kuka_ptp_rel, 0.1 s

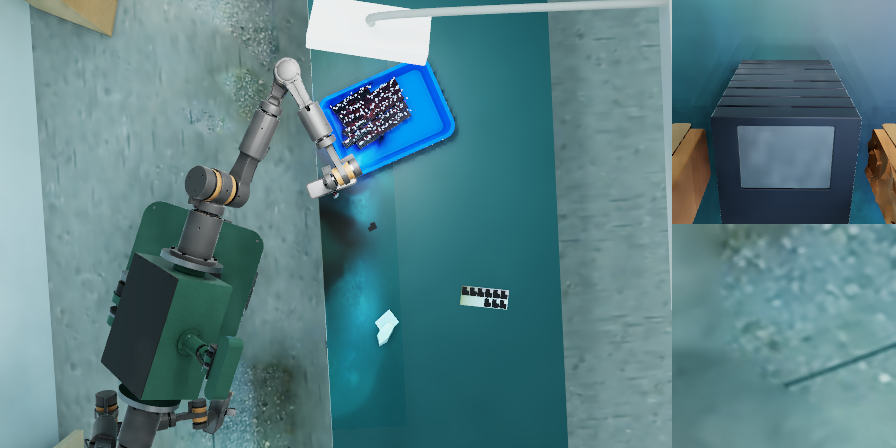R joints 117 -89 73 77 -9 -50 -159, 306 -417 -416, 16 0 -99, 0 -100 0, 72. L joints -81 9 44 -126 91 -80 8, 450 504 38, 0 0 -100, 79 62 0, 34. Base. Camera 510 452 1976, -1 -3 -100, 95 31 -2

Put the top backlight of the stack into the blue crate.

L: PTP_REL {A1 0.19, A2 0.00, A3 0.09, A4 0.00, A5 0.25, A6 0.13, A7 0.00}
L: GRIP(32.4)
